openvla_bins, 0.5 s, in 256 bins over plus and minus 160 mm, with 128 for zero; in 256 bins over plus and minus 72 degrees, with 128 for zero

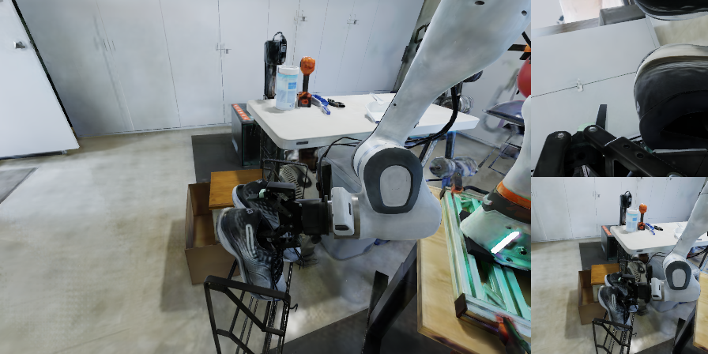R -31 87 494, -96 4 27, 14 92 36, 88. Camera 370, 4 -83 -55

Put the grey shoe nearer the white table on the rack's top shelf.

128 128 128 128 128 128 254
